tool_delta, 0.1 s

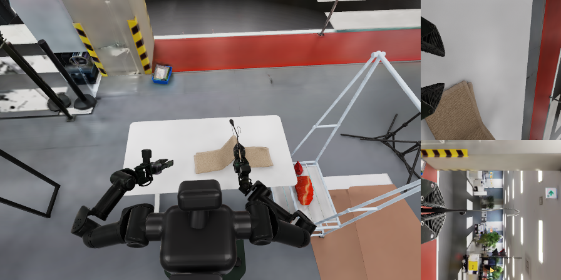R 162 1120 633, -8 -9 99, 100 0 8, 5. L -259 1251 592, 47 61 63, 88 -35 -32, 40. Camera 1411, 0 86 51, 100 0 0

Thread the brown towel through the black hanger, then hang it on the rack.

R540499503500502500495 L497498491492506506501
